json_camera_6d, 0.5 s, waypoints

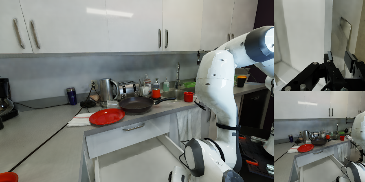R 161 462 509, -24 66 71, 34 74 -58, 29. Camera 375, -6 -97 -23
{"arm": {"position": [0.161, 0.462, 0.509], "rotation": [0.910, -0.095, 0.404, 0.335, 0.742, -0.580], "gripper": 0.029}}

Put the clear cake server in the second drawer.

{"arm": {"position": [0.233, 0.303, 0.598], "rotation": [0.972, -0.137, 0.191, 0.235, 0.560, -0.794], "gripper": 0.028}}
